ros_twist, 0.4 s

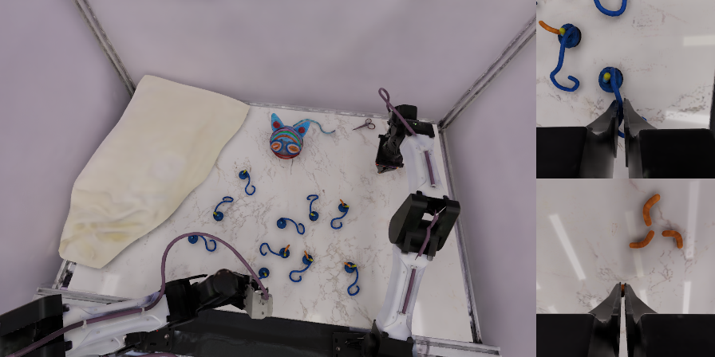R 521 -378 32, 26 -11 -96, -22 -97 5, 4. L 146 8 39, 27 -73 -63, -92 -1 -38, 5. Camera 54 -30 864, 44 2 -90, 6 -100 1

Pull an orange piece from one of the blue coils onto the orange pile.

right_twist: {linear: {x: -0.091, y: 0.108, z: 0.077}, angular: {x: 0.03, y: 0.18, z: -0.03}}
right_gripper: {position: 0.019}
left_twist: {linear: {x: 0.000, y: 0.000, z: 0.000}, angular: {x: 0.00, y: 0.00, z: 0.00}}
left_gripper: {position: 0.000}
